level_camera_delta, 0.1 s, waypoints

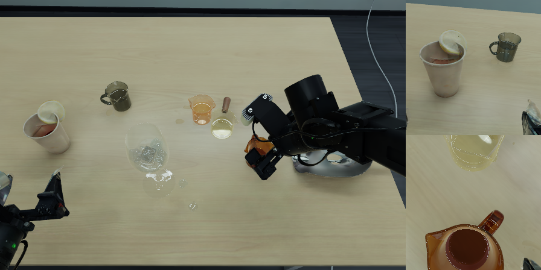R 132 525 296, -35 87 34, 70 0 72, 87. L -310 463 192, -4 27 96, 100 -7 6, 88. Camera 600, 0 85 53, 100 0 0

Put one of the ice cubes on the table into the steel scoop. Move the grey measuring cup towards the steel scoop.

R461473431511507510501 L527500603471539508500
